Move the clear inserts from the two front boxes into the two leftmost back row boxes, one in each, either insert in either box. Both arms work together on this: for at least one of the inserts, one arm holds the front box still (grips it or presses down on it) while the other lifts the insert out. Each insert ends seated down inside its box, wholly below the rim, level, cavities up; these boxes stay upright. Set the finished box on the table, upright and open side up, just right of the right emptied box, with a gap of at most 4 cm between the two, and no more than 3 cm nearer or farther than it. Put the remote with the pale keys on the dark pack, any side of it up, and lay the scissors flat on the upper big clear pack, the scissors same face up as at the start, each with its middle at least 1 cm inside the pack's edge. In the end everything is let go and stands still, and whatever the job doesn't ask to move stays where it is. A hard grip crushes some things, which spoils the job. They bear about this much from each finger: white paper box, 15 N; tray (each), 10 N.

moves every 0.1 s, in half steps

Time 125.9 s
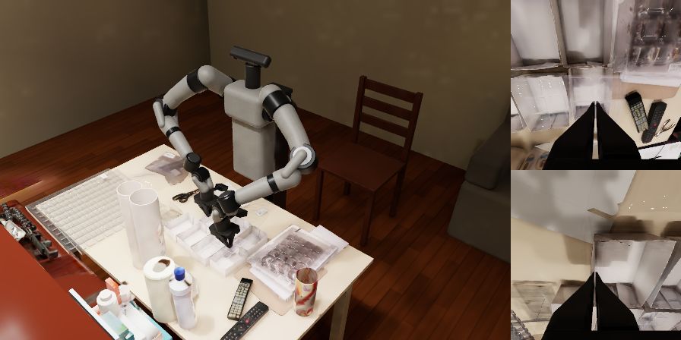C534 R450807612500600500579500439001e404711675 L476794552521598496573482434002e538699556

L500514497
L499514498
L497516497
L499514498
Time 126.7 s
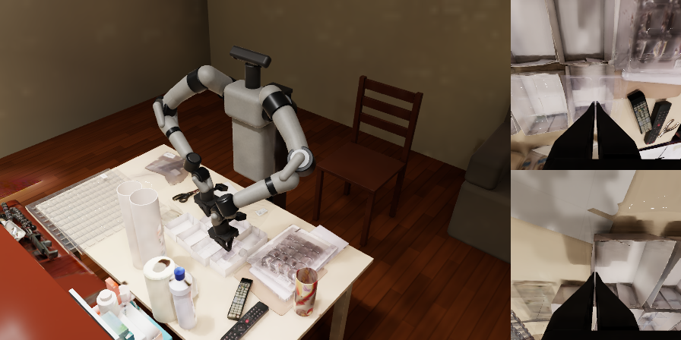C534 R450807612500600500579500439001e404711675 L475797550521598496573481434002e536702556

L496510495494500505500
L492510494491500508500
L496508498495500507500
L500510497494500505500
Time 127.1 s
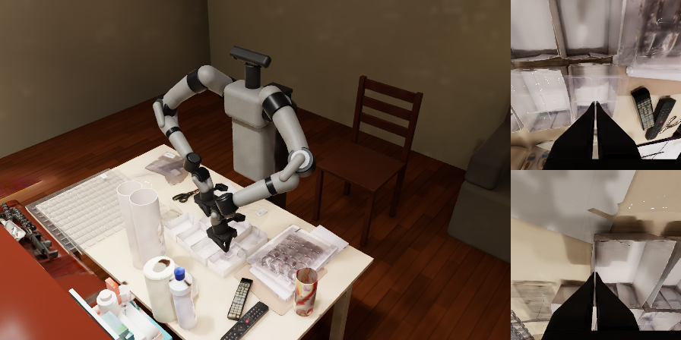C534 R450807612500600500579500439001e404711675 L472798550516598492573482434002e537702556

L500512500491500508500
L495510507494500505500
L499508508
L495506504
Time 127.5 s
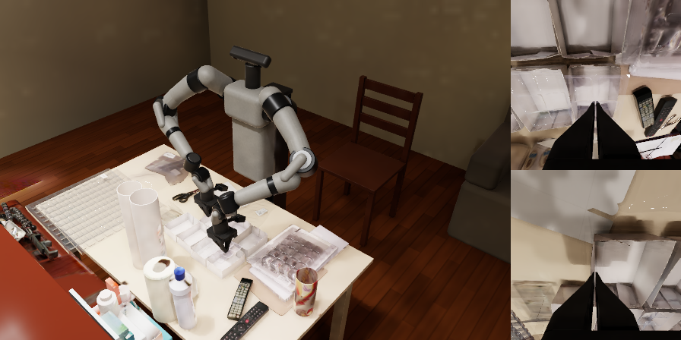C534 R450807612500600500579500439001e404711675 L472799550514598488574482435002e538703557

L495504504
L494506505501498504500
L494508508505498506500
L494506508505500506500
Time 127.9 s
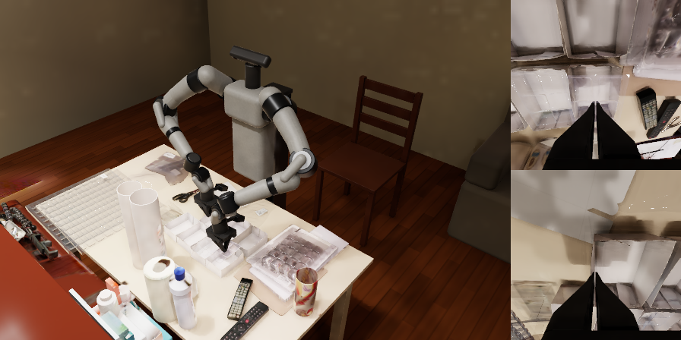C534 R450807612500600500579500439001e404711675 L470799552512599490574485435002e538703557

L498508504507500508500
L499508498511500512500
L505512496508500509500
L509516495505498506500
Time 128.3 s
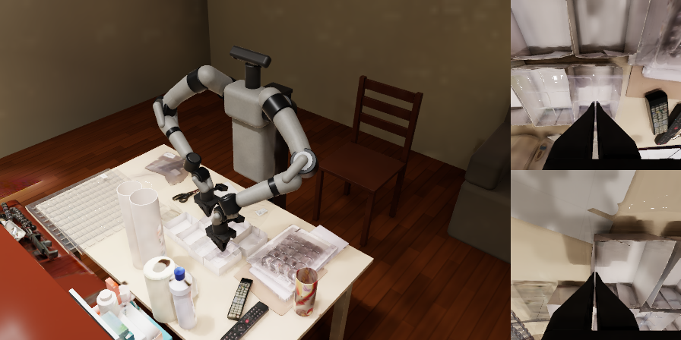C534 R450807612500600500579500439001e404711675 L469800553505600497575494434002e539704557

L509518498504500505500
L507512496
L507510496500500503500
L506512495501498504500
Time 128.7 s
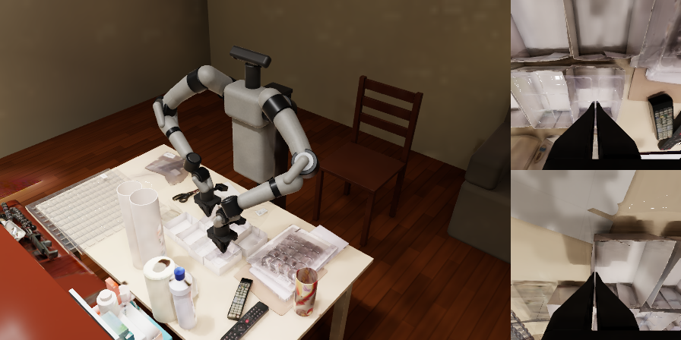C534 R450807612500600500579500439001e404711675 L469802553503600498575497433002e540705557

L509516495
L505512496
L506512495501500502500
L506514495
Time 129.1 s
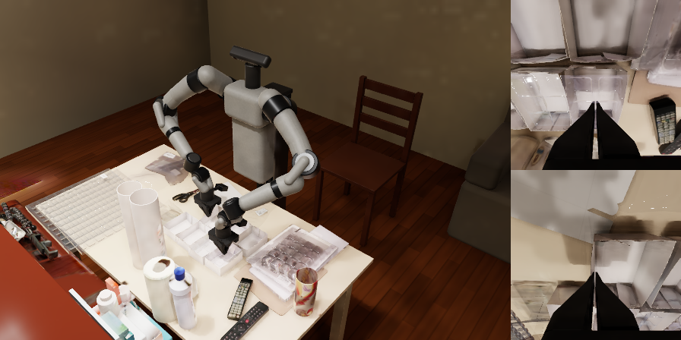C534 R450807612500600500579500439001e404711675 L470803552501600500575499434002e541705558

L507516496
L507514499
L506512498
L506512498
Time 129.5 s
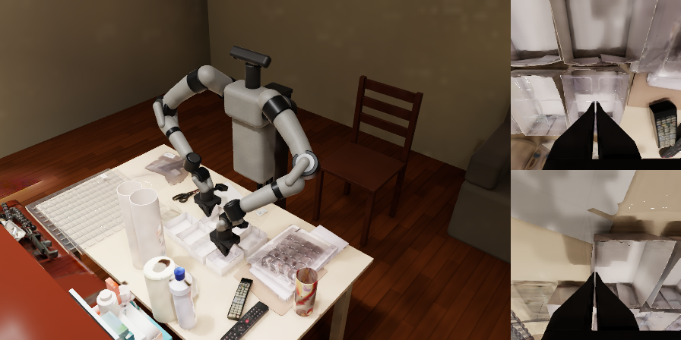C534 R450807612500600500579500439001e404711675 L471805552502600500575499434002e541706558

L507514496
L506514495
L506514495
L506512498
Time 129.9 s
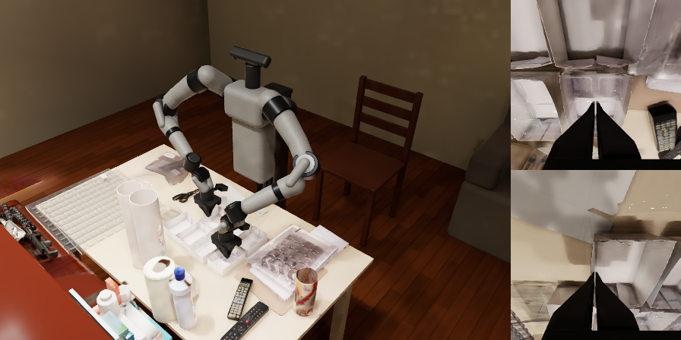C534 R450807612500600500579500439001e404711675 L473807552502600499575498434002e541707558

L504514499
L504512499
L504510499
L503508497
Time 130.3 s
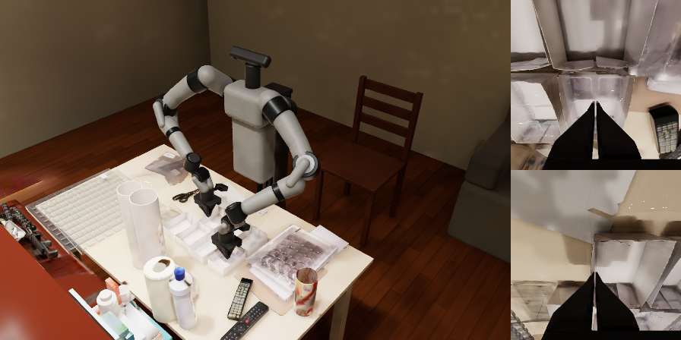C534 R450807612500600500579500439001e404711675 L473808552502600500575498434002e541707558

L500500500
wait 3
R498502501501500502521 L502502499500500500520
R498502501501500502521 L500502497500500500520
R500500500500500500512 L499502498500500500511
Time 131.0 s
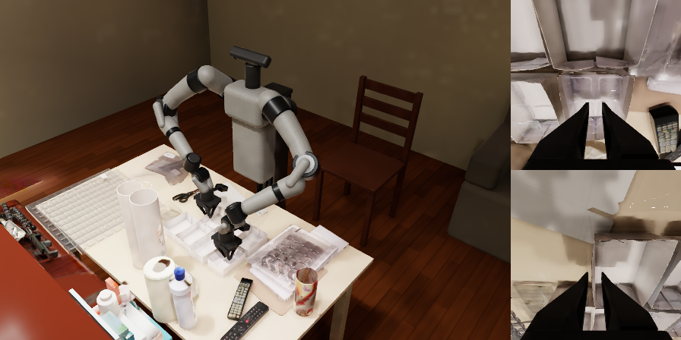C534 R450807612500600500579500438021e404711675 L473808552502600500575499434020e541707558

hold
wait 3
R500472500 L500476500
R499444498 L500448500
R497436497 L499436496
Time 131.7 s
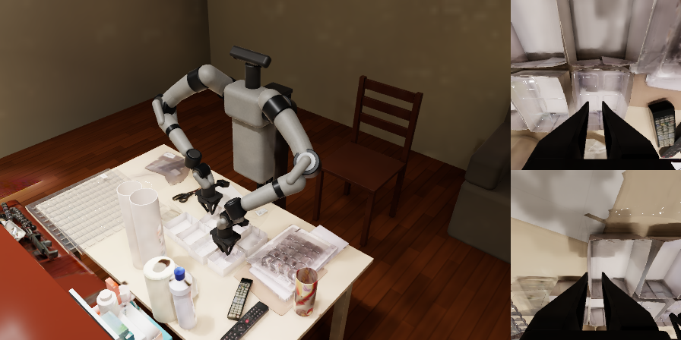C534 R452800611502600500579499439021e403709676 L471801553500600501575500434020e542704558

R490448501 L505444488
R485466516 L511464485499498498500
R481480527500504503500 L511476479499494498500
R467496547501506502511 L518490457499488498511
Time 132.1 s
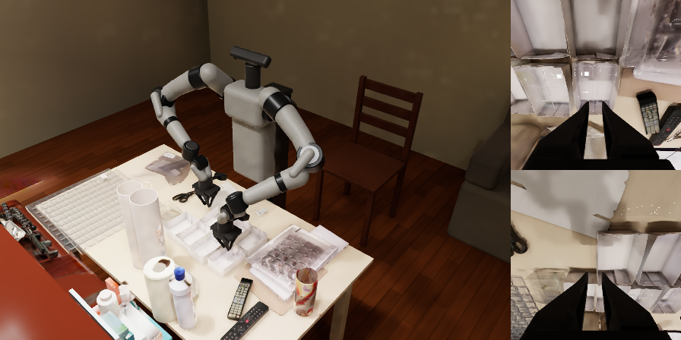C534 R449794615500600500578500437024e402702680 L473795550501600501577500436023e544698557

R466504562500506500511 L523500438499482498511
R465506552501504502506 L519502443498484501506
R468506552500504500511 L519504452500484500511
R468506555499504498510 L519508446500482500511
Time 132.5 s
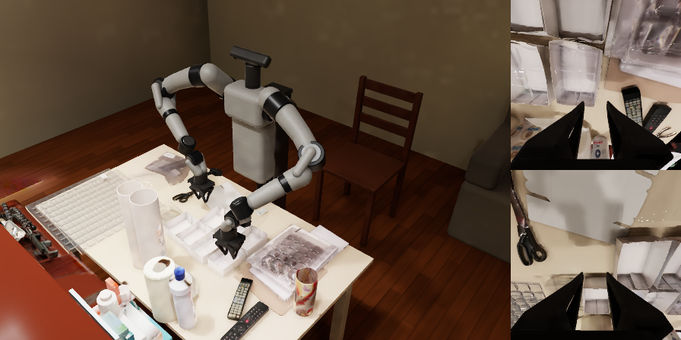C534 R442795625500600499576499435039e402695688 L477794538501600499584498446038e545697557

R463508570503504500506 L523508432500480500506
R474506546e507464523 L515508463503488500500
R474504544500504500511e508462522 L514510467503488500510
R464504547497506500510 L510510460503484503510
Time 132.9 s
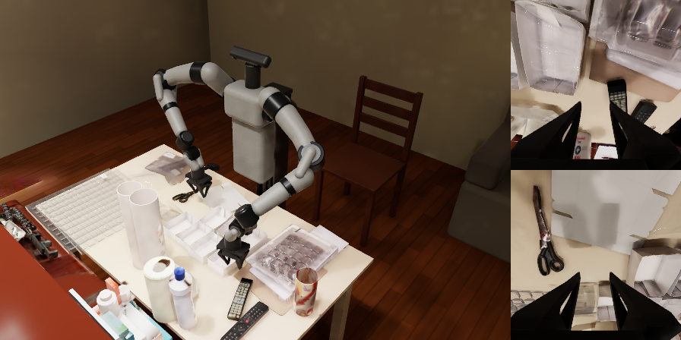C534 R438796635502600500575499433049e404688695 L480795527501600499590498455047e544698557

R449510563500508503505 L518512442501480502505
R464510550 L512510465501488502500
R471508549501504502510 L511510470501488502509
R468506552500504500510 L510510462501486502509
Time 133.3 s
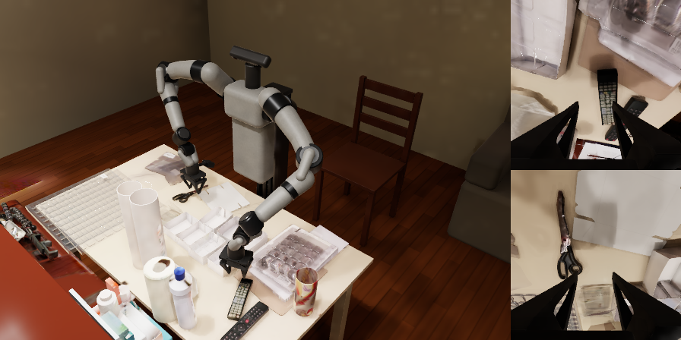C534 R431797645501600499572499431058e406682700 L483796518501600499594499465055e542699556

R465508563501504502505 L516510454502484499505
R470506542 L509508474501492502500
R482512531503504500505 L504512483501494502505
R483516526502502499505 L504514483501494502505
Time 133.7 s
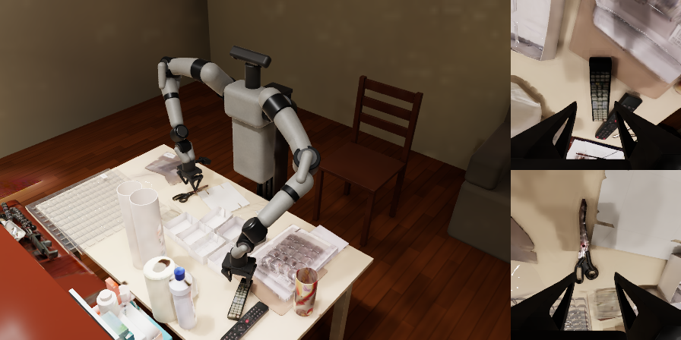C534 R426799652500600499571499429063e408679704 L485797511500600499596499473060e540701556

R484518527 L508514479502494499500
R487516525501502502500 L507512486502496499500
R496510517 L502510493
R498512510 L502514499
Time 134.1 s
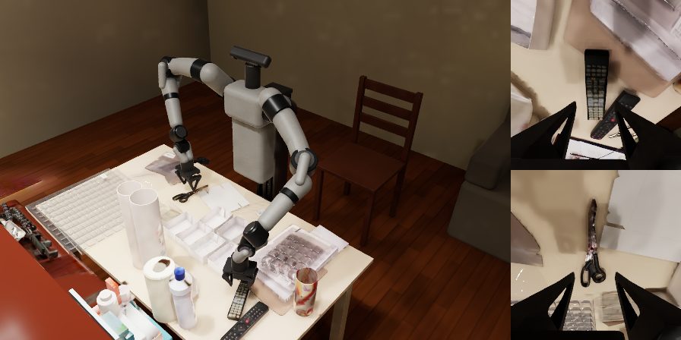C534 R424801655499600500570500429065e409679704 L486798508501600499597499476062e538703555

R497514508 L502516499500498500500
R495516507 L503516500
R497514503 L502516499
R500514500 L502514496
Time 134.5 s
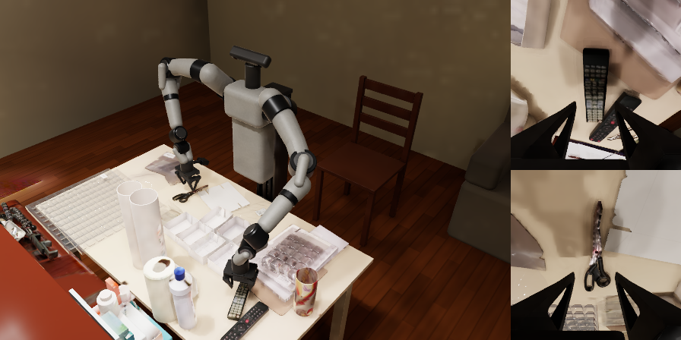C534 R424803657499600501569501428065e409680704 L487800508501600499597499477062e537704556

R501514502 L502514499
R500512500 L503514500
R500508500 L503510500
R502506499 L501506502
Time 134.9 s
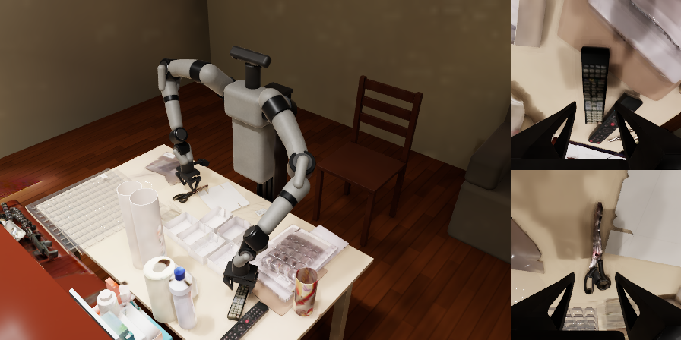C534 R424804658499600501569501428065e408681703 L487802507501600499597499477062e536705556

R502504499 L500504503
R500504500 L500504503
R499504498 L501506502
R499504498 L501506502
hold
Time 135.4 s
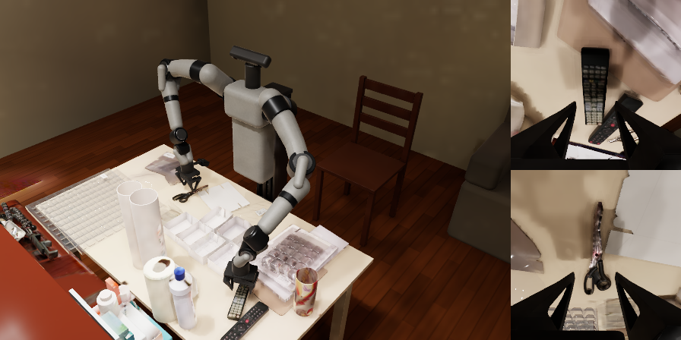C534 R424805658500600501570501428065e408681703 L487802507501600500597499477062e536706556

hold
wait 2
R499504498 L500506500
R500508497 L500510500
R500510497 L501514502
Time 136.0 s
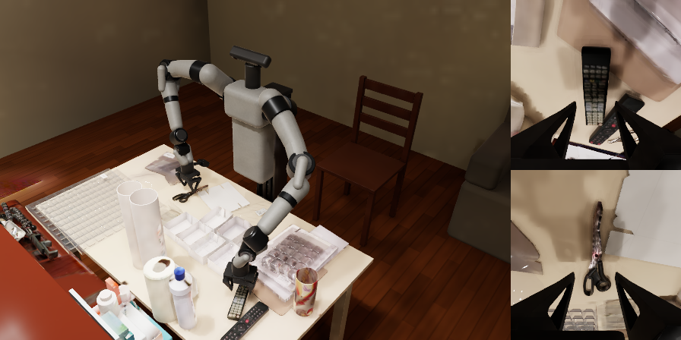C534 R424806658500600501570501428065e408682703 L487803507501600499597499477062e536706556

R499510496 L501512502
R497508497 L501512502
R497508497 L500512500
R499510498 L501514502500502500500
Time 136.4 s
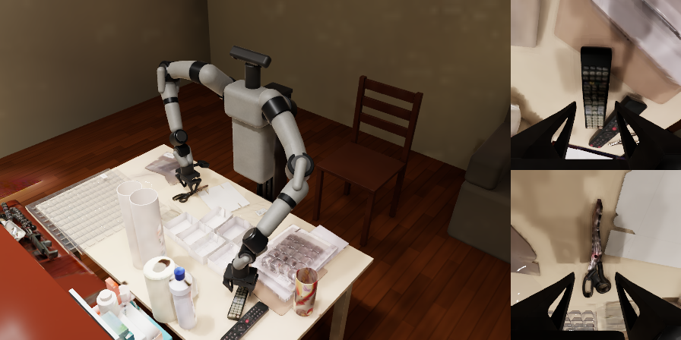C534 R424807657500600501570501428065e407683702 L487805507501600499597499476062e535708556

R499508498500502500500 L501512502
R500508497 L501512502
R497508497 L500512500
R499510498 L501514502
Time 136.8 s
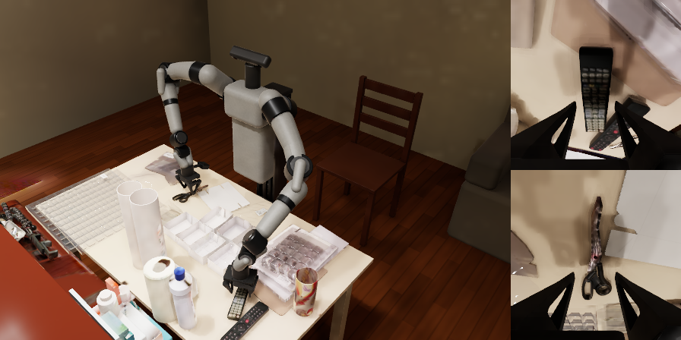C534 R424808657499600501569501428065e407684702 L487807507501600499597499476062e534709556

R499508498 L501512502
R500508500 L503512500
R499508498 L502512499
R499510498 L501514502
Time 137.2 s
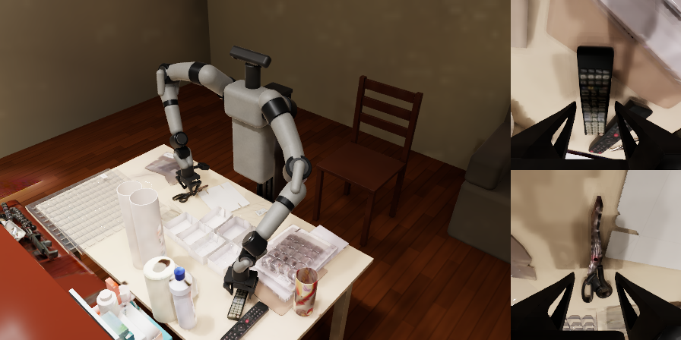C534 R424810657500600501569501428065e407686701 L487809507501600499597499476062e533710556

R500510497 L500512503
R500510497 L501512502
R499510498 L502512499
R497510500 L501514502
